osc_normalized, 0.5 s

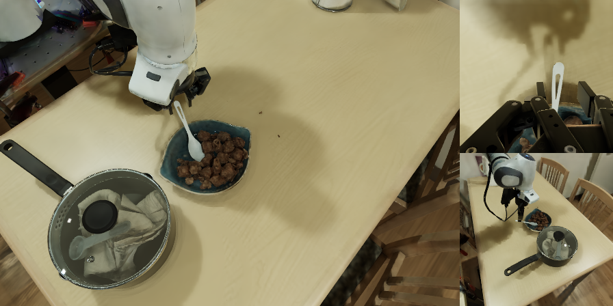R 516 68 77, -18 9 -98, 43 91 0, 40. Camera 841 -171 599, -28 36 -89, 78 62 1

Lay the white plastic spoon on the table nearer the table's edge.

[0.000, -0.004, 0.002, -0.006, -0.004, -0.008, 0.10]
